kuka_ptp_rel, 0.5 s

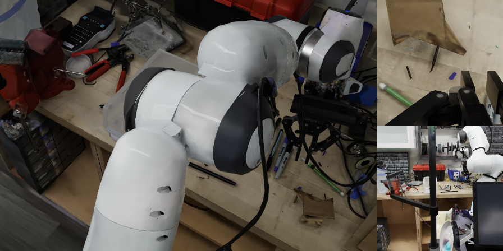R joints 10 39 -18 -86 4 101 -22, 596 -66 123, -41 -9 -91, -25 97 1, 19. Camera -100 -195 1072, 52 33 -79, 54 -84 0

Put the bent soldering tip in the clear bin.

PTP_REL {A1 -3.39, A2 7.59, A3 0.30, A4 3.57, A5 1.45, A6 2.46, A7 1.80}
GRIP(18.9)
